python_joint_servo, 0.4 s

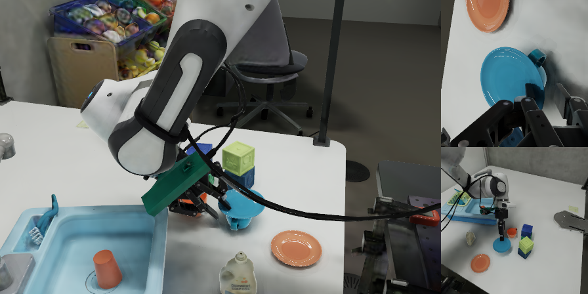R joints 4 60 -13 -89 -10 114 64, 507 -147 43, -56 -28 -78, 69 36 -63, 30. Camera 340 492 569, 22 -84 -50, -97 -25 0
arm.servo_j([0.071, 1.055, -0.234, -1.548, -0.171, 1.993, 1.116])
arm.gripper.move(0.030)

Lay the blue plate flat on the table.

arm.servo_j([0.074, 1.040, -0.240, -1.578, -0.174, 2.021, 1.113])
arm.gripper.move(0.029)
